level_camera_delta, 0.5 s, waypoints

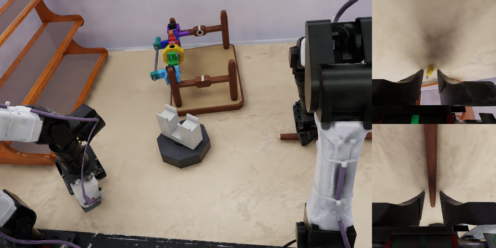R 196 685 559, 25 97 -3, -11 0 -99, 42. L -382 687 517, -11 98 15, -84 -1 -54, 40. Camera 701, -12 73 68, 99 16 0

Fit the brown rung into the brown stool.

R500500499500499500463 L500500500500500500460
